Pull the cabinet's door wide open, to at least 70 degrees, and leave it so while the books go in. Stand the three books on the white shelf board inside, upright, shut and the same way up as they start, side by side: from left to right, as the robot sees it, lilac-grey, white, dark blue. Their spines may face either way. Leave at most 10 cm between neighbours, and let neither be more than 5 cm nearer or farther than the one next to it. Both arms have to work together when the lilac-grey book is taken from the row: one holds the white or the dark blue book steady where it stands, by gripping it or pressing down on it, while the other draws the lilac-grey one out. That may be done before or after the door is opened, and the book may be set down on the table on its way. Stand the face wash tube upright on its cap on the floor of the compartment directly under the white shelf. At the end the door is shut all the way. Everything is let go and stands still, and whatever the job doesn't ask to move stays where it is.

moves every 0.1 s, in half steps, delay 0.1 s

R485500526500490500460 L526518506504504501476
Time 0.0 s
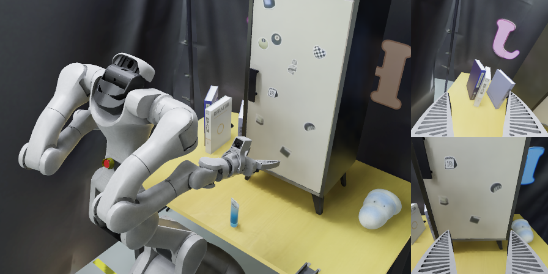C535 R552762598561536571576500435119e432723488 L450764684558535574581469451119e360724548

R469500552503482499460 L551536513508506501476
R455500581505472498460 L580550521511508500489e478574577
R444500598505468498460 L593558526513510501500e482584594
R441498606505466498460 L604560526516514502500
R441498606503464497460 L603560528516514502500
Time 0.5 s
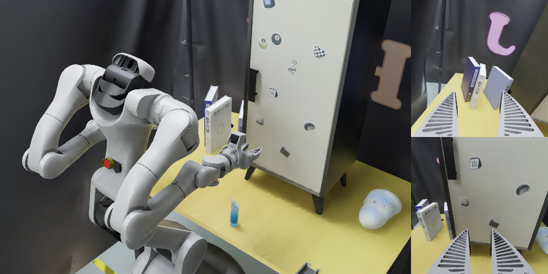C535 R542763614546534582587502451036e440731487 L465776687562531572579474444093e359736561

R441498606503464497472 L602560529516512502500
R441496606505464498489 L602560529514512501500
R445496607505466498500 L602558529514512501500e544562584
R447496608505468498500 L602558529516512502500e550556586
R451496610503470497500 L602558531516512502500
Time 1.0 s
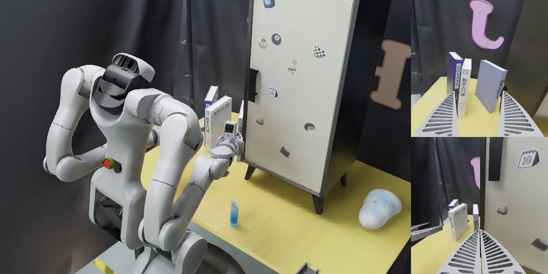C535 R527764639520531593598502479000e460749494 L490792693569524569573483433093e368753579

R455500609501474498500 L602558531514510501500
R461502611497478497500 L603558532514510501500
R464502613495480496500 L603558532516512502500
R477504613493486495500 L600554531516512502500
R481506613491490496500 L595550531514510501500
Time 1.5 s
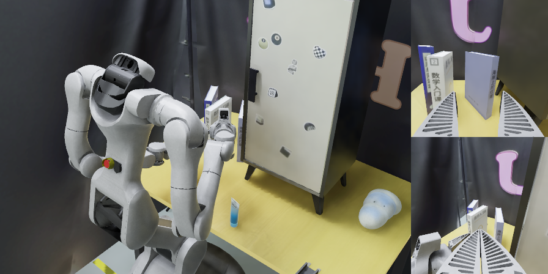C535 R514767666500534594600502500000e480762515 L514810699575518564566494425093e384763599

R489506616488494497500 L576536525511508500500
R493508617486498497500 L560524522509506499500
R494508620486502497500 L534510511505504498500
R494508618484502498500 L515498506
R494510618481504499500 L504496500
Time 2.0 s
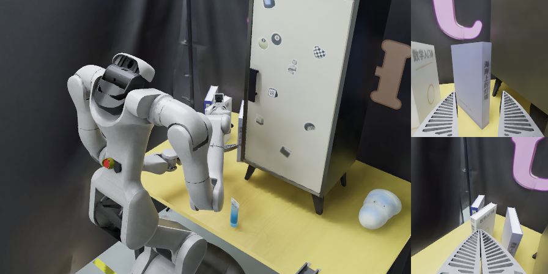C535 R509774696496548588600501503000e489762550 L528817703578513561562500421093e398764614

R496508621482506497500
R490508619484504498500
R488510618484504498500
R491516600488502497500
R490516586494500500500
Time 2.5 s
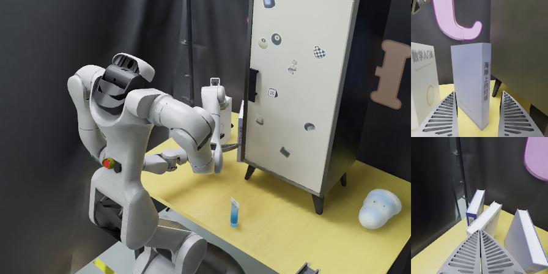C535 R507780720500561579600501499000e490751578 L528817703578513561562500421093e398764615

R498520566
R501518552e514472529
R504510527e516486515
R507500509
R503496503
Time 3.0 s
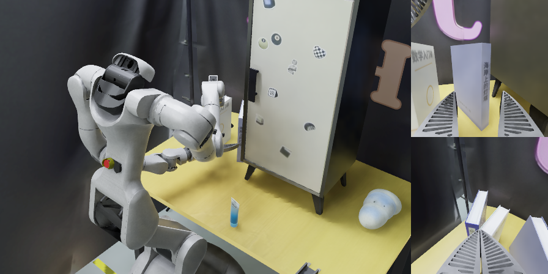C535 R506785732500562578600501499000e490743587 L528817703578513561562500421093e398764615

R503496503
R503496503
R503496503
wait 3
R499502497
R498510495
R496518494
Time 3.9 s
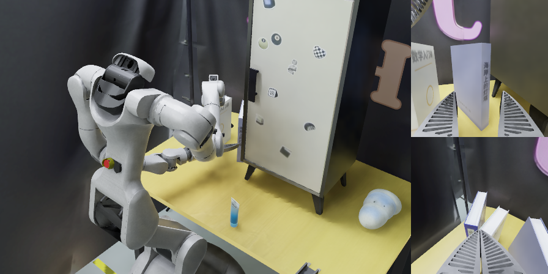C535 R506785733501562579600500499000e490743587 L528817703578513561562500421093e398764615

R497524492
R497524492
R497522492e512508492
R498520495e513506494
R503514497
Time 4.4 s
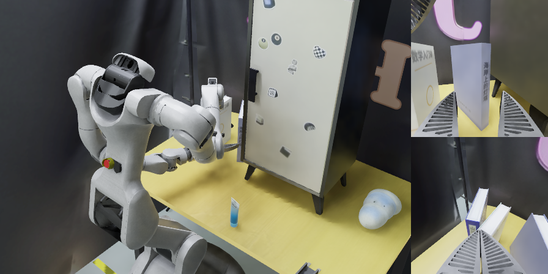C535 R505788732500562579600500499000e491744586 L528817703578513561562500421093e398764615

R501512498
R500510496
R500510496
R498510495
R498510495
R498510495
R498510495
R498510495
R498510495
R498510495
R498508495
R498508495
R498508495
R498508495
R498508495
R498508495
R498508495
R498508495 L519500516
R498508495 L541500533
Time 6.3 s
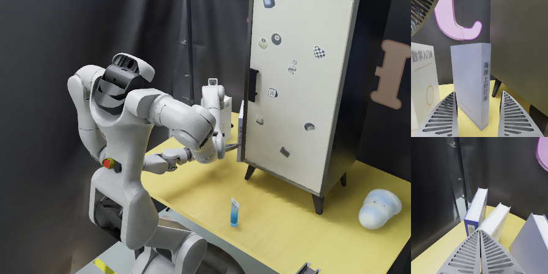C535 R506789732501561579600500499000e491745585 L529818704578513561561500421094e399764616

R498508495 L555494545
R498508495 L559492551
R498508495 L539492537
R498508495 L534490533
R498508495 L536496534
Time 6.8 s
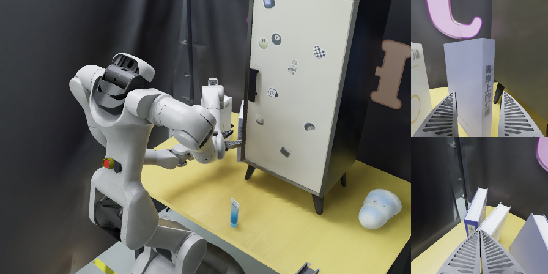C535 R506789732501561579600500499000e491745585 L539818712578513561561500421094e411761626

R498508495 L537494532
R498508495 L530490527
R498508495 L517492517
R498508495 L505494509
R498508495 L499498504502498501488
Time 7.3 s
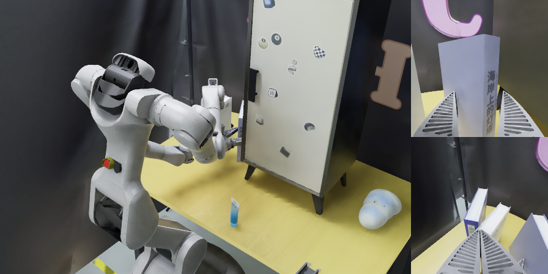C535 R506789732501561579600500499000e491745585 L546818717579513561561500421094e419758634

R498508495 L497500503499498502488
R498508495 L490500498499500502479
R498508495 L481502493500500500486
R498508495 L472504495502498501482
R498508495 L468504498500498500490
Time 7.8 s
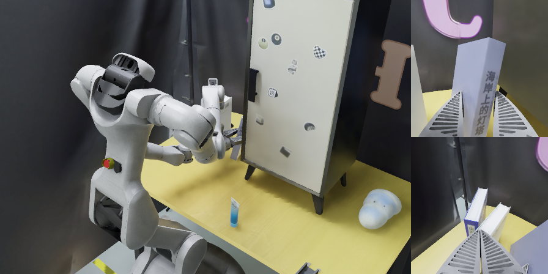C535 R506789732501561579600500499000e491745585 L544817716578513561561500421063e416759631

R498508495 L468504505499498502486
R498508495 L475504503499500502489
R498508495 L479506505499500502493
R498508495 L486506503
R498508495 L488506504499500502491
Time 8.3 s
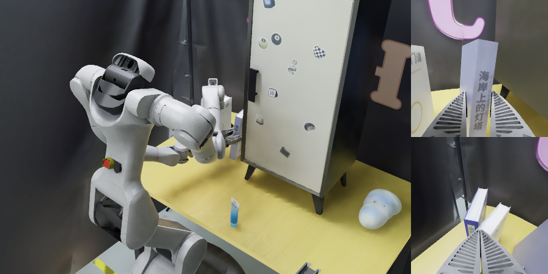C535 R506789732501561579600500499000e491745585 L540816716578513561562500421051e412761629

R498508495 L487506506499500502491
R498508495 L484506507499500502492
R498508495 L485506505499500502495
R498508495 L486506503
R498508495 L490506503500498500460
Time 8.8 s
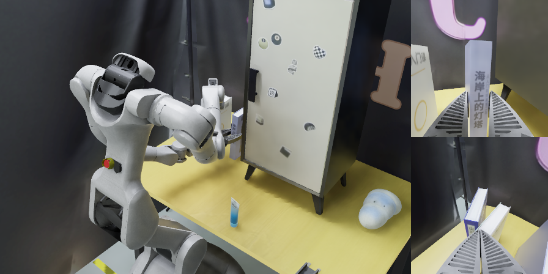C535 R506789732501561579600500499000e491745585 L537816717578513561561500421043e410761628

R498508495 L492506503500498500460
R498508495 L495506502499500502460
R498508495 L497506503499500502460
R498508495 L495506502499500502460
R498508495 L495506502
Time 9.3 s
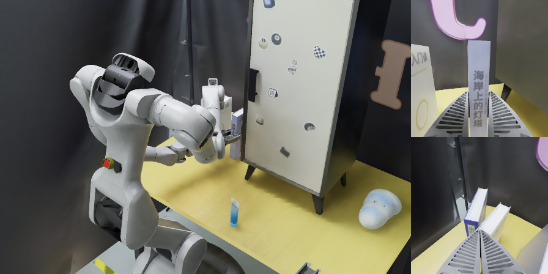C535 R506789732501561579600500499000e491745585 L537817717578513561561500421040e409761628

R498508495 L495506502
R498508495 L495504502
R498508495 L497504503
R498508495 L497504503
R498508495 L497504503
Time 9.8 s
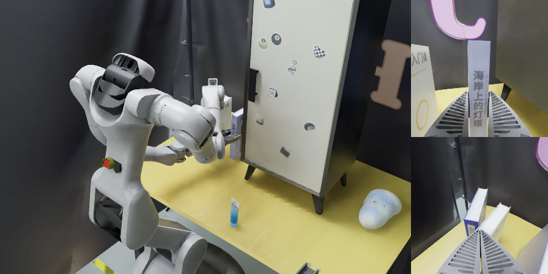C535 R506789732501561579600500499000e491745585 L537817717578513561561500421040e409761628

R498508495 L497504503
R498508495 L497504503
R498508495 L497496503
R498508495 L497486503
R498508495 L481486477
R498508495 L467488453
R498508495 L450490435
R498508495 L442490430
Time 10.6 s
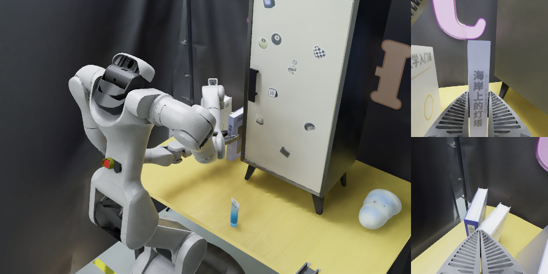C535 R506789732501561579600500499000e491745585 L532816712578514561562500421040e402763621

R498508495 L426490430501506498490
R498508495 L417492433501508498490
R498508495 L405494441503508499490
R498508495 L402490444503510499490
R498508495 L398488447503512499490
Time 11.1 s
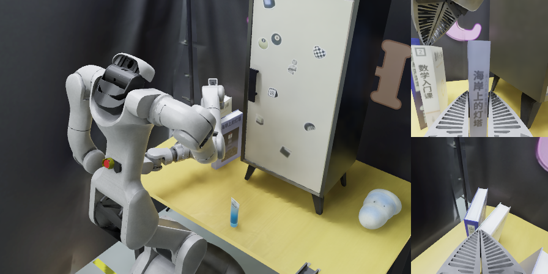C535 R506789732501561579600500499000e491745585 L512816696581515557558500418040e382762606

R498508495 L399488445503512499490
R498508495 L402488444503510499490
R498508495 L405488446503510499490
R498508495 L421490454501508498490
R498508495 L435492462501508498490
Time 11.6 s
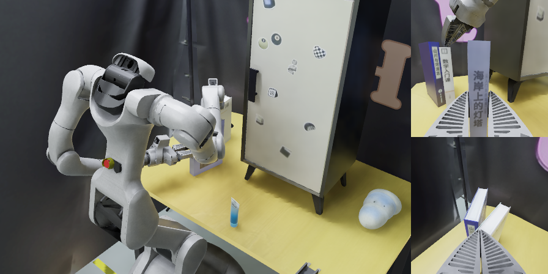C535 R506789732501561579600500499000e491745585 L485816683586515549550500413040e362755598

R498508495 L459498473
R498508495 L472504483
R498508495 L488502491
R498508495 L494500498
R498506495
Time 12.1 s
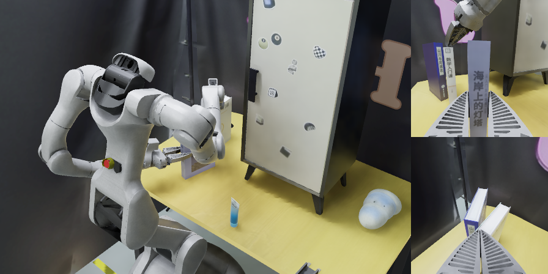C535 R506789732501561579600500499000e491745585 L479816679587514547548500412040e357752597

R498506495
R498506495
R498506495
R498506495
R499506497
R497506497
R499506497
R497476490 L500500500500500500540
R498448484 L500500500500500500540
R503422460507502498540 L500500500500500500540
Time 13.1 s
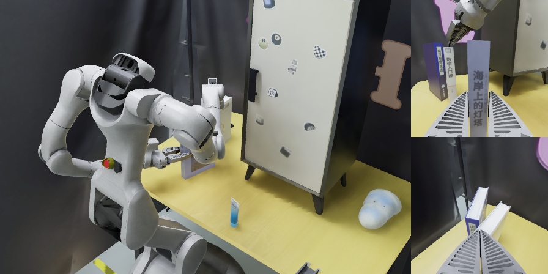C535 R505787730500563578600500499000e491746584 L479817679587514547548500412056e357752597

R505414438513504499540 L503498499501500498527
R505436412515506500540 L510494508501492498518
R506446402517508500527 L519490516500486500510
R507452395518508498517 L527488519500484500500
R507452395518508498507e489550397 L525490518501484498500
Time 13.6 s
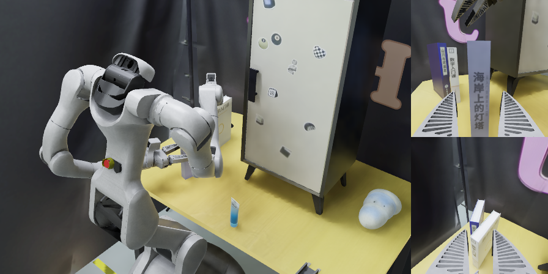C535 R505768713504552585600499496055e489755570 L480816682584514553553500415095e359753595

R507452393518508498500e490542395 L522492515501488498500
R507452395517508500500 L519492512501490498500
R506450397517508500500 L511492504
R510446399520510499500 L509494499
R523442402521516495500 L504496500500500500460
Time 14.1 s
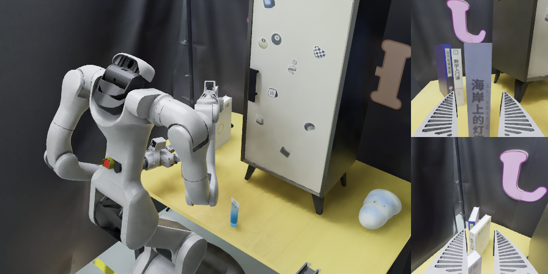C535 R506754688510538592599499490058e484763546 L483815685579513560560500420095e363755592

R535440404519522495500 L504498500500500500460
R545440412519528495500 L503498497500500500460
R552438422519532495500 L503498497500500500460
R554442433519532495500 L503498499500500500460
R558446441517534494500 L503498499500500500460
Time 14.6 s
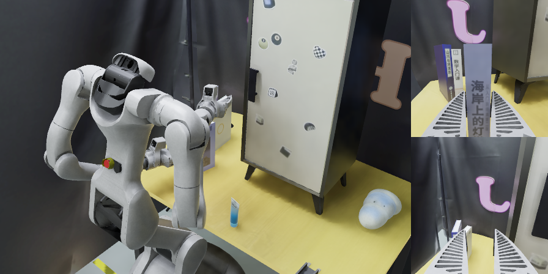C535 R517739667532521592594497467058e474763522 L483815685579513560561500420053e363755591

R559448448516536493500
R561446453516536493500
R562448458517534494500
R559452459516532493500
R545462468513524494500
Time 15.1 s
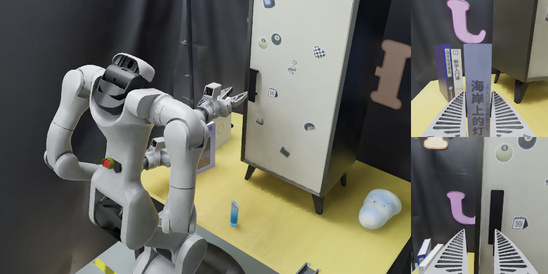C535 R532726655560507580580498440058e467760515 L484815684579514560561500420053e363755591

R533468476510518495500
R517480485505510498500
R507490494e486496503
R503492499
R500496500
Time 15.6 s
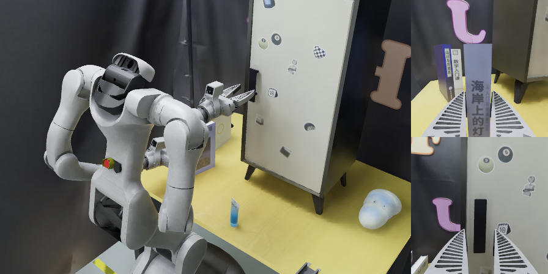C535 R538722651568502573573499432058e465760515 L484815684579514560561500420053e363755591

R501494498
R501494498
R501496498
hold
hold
hold
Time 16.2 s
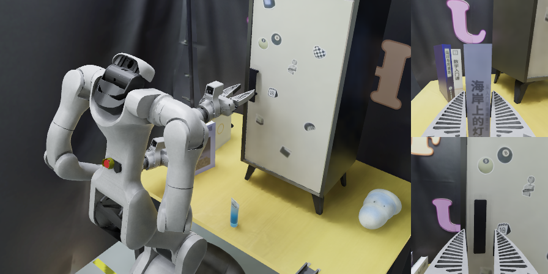C535 R538722651568502573573499432058e464760516 L484815684579514560561500420053e363755591

hold
R513498511502500501495
R523500524502500501495
R526498532502500501491
R526496532502500501494
R527498530
R526500532
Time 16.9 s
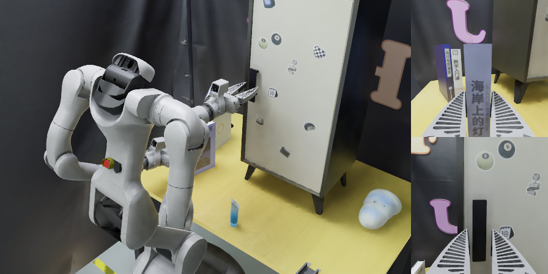C535 R544722657568501573573500432048e465761523 L484815684579514560561500420053e363755591

R523500528
R521498523
R512498513
R503498508
R500500504500498500495
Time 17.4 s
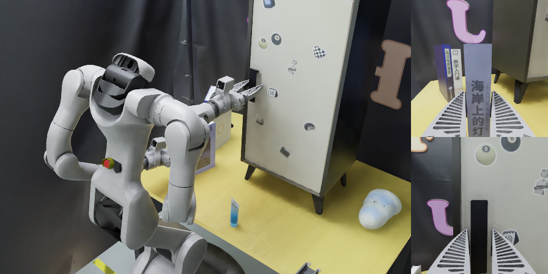C535 R548721661569501573573500431048e467762528 L484815684579514560561500420053e363755591

R500502504500498500495
R501502503500500500491
R499500502500500500491
R500498500502500501491
R500498500500500500491
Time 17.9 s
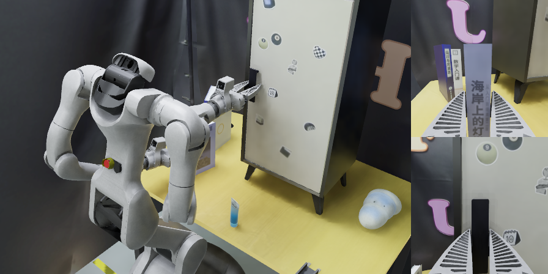C535 R548722661568501573573500432036e467762528 L484815684579514560561500420053e363755591

R500498500500500500495
R500498500500500500495
R500498500500500500495
R500498500500500500506
hold
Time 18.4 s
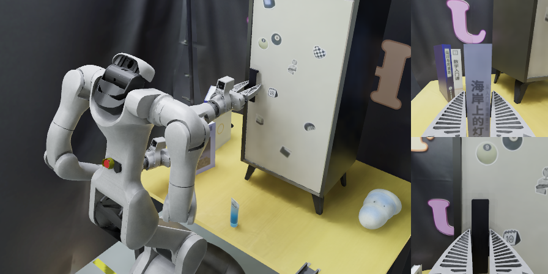C535 R548722661568501573573500432036e467762527 L484815684579514560561500420053e363755591

hold
R486500480500494500500
R473500459500488500500
R462500438502482501500
R456500425503480499500
R456500405501478498500
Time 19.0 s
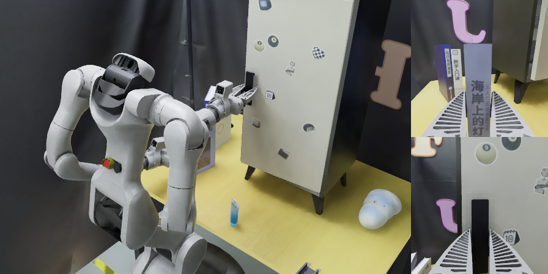C535 R542722653561501579579501439035e467758513 L484815684579514560561500420053e363754591

R454502392498474499500
R460504383498474499500 L501468498500502500490
R468504380498476499500e427328342 L501436498
R477506379499476502500e421322385 L500404489500512500490
R485508378499476504500 L499394476500520500490
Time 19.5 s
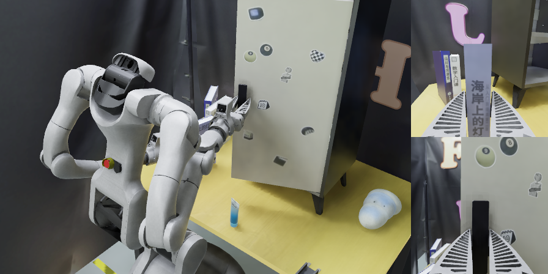C535 R533721624538500592592500462035e458730474 L485804683581514557558500418053e358751589

R496510378499476504500 L502386468500524500490
R503510379497476501500 L503386465499526502490
R514510381497474501506 L503384465502526501490
R521510381497474501500 L506384464502526501490
R529512387497474501500 L510388463499526502490
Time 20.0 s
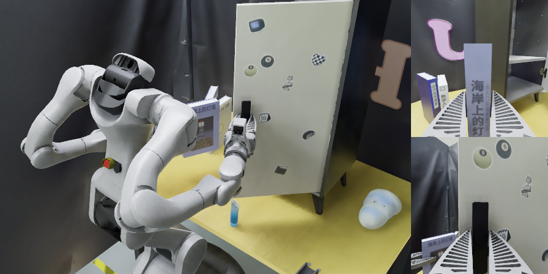C535 R534720598518500598598500482033e453707463 L485777677590513541541500409053e345741591

R536512392497474501500e557510481 L516386459499526502490
R545512397497472501506e575526484 L529390453500522500490
R550510399498472499500 L539394451500518500490
R548510416498476499500 L550400449500516500490
R544510431498478499506 L558402450503512499490
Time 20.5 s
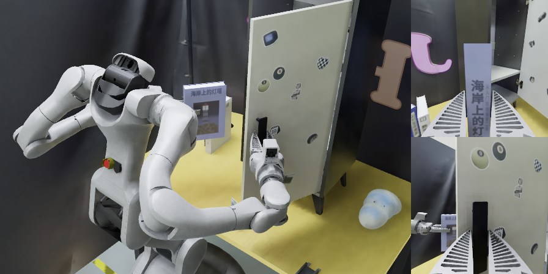C535 R545721571496500600600500504031e470708459 L491750667596514523523499403053e340736599

R537508450497480501500e584496494 L569410450503508499490
R531508460497484501500e579466490 L578416445503506499490
R514508480498492499500 L576420448
R503508493 L574420454
R498506499497498501515 L559434465503502499490
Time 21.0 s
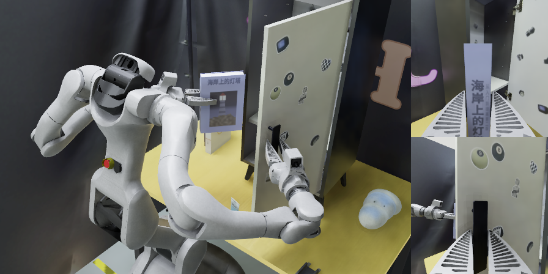C535 R553721561485499599599500515031e486707457 L509732653597515518518499402053e349745613

R499506497497498501515e506484496 L546444477
R499506497497500501511 L524468494
R499504497 L508480501e511502515
L500494504e495496507
L499498504
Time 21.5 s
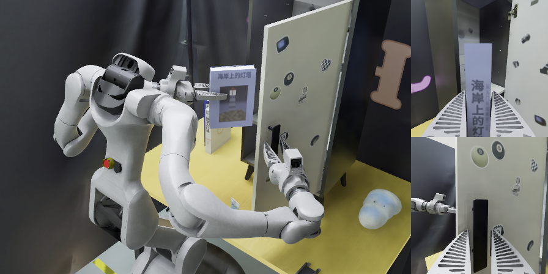C535 R553722561484500599599500516044e486705457 L516723648598514517517499401053e364753623

L500498506
L500498504
hold
hold
hold
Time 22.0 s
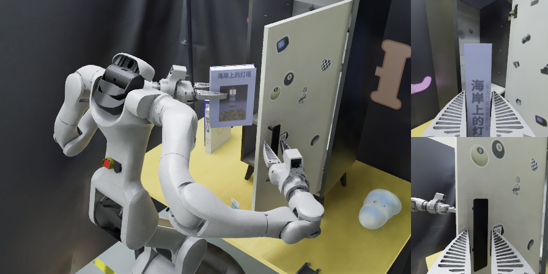C535 R553722561484501599599501516044e486705457 L516723648598514517517500402053e367754625

hold
L530502505501498498490
L562502507501494498490
L587498515503490497490
L600494520504486495490
L604494526502484494490
L605488528502482494490
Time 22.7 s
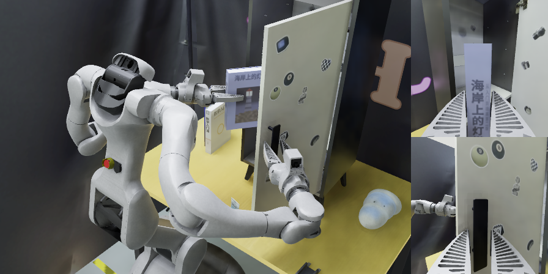C535 R553722561484501599599500516044e486705457 L534726650596513524525500403053e383758632

L603486534501478496490
L603486534501478496490
L599486539501478496490
L595490542499478497490
L588490545499478497490
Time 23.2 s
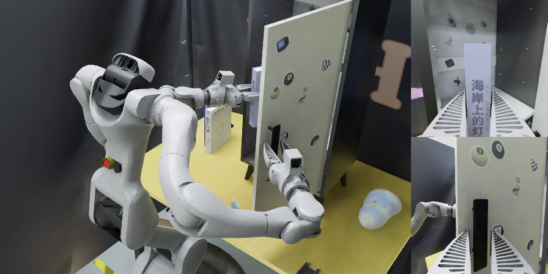C535 R553722561484501599599500516044e486705457 L559727659590511542542501409052e412759633

L579488544501480498490
L566492539501484498490
L558494533501488498490
L534508518501494498490
L513518505
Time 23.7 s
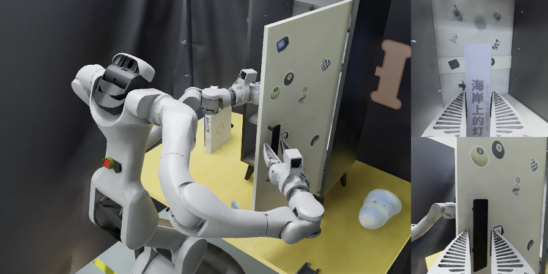C535 R553722561484501599599500516044e486705457 L576728669583511555555500417052e430755631

L503520499
L501520498
L501510496
L501504496
L501502496
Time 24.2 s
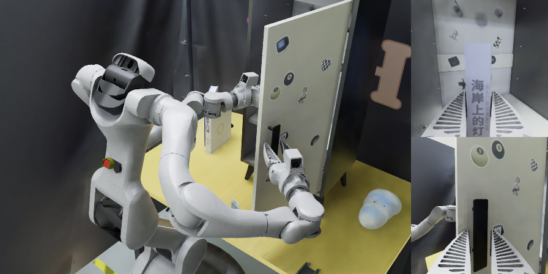C535 R553722561484501599599500516044e486705457 L576731670583510555556500417052e430755631

L501502496
L501502496
L501500496
hold
L501502498500500500522
L501502498500500500522
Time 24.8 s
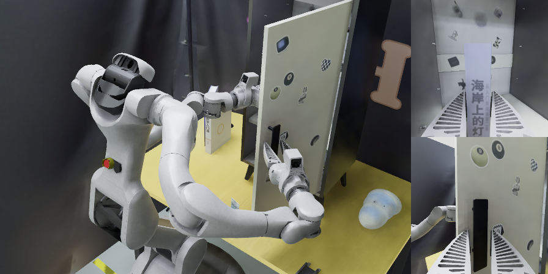C535 R553722561484501599599500516044e486705457 L577731669583510555556500417053e430755631

L501502498500500500521
L500504500499500502505
hold
hold
hold
